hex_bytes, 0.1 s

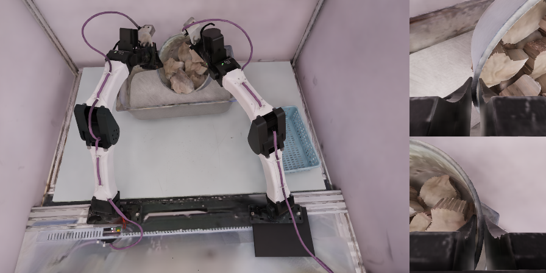R 2 666 757, -31 24 92, 75 -53 39, 9. L -185 755 736, 44 58 68, 90 -29 -34, 7. Camera 966, 1 89 46, 100 -1 0

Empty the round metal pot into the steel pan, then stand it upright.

7CD7FE8137B27EA7B8FFF8247F28707A685F818FFF
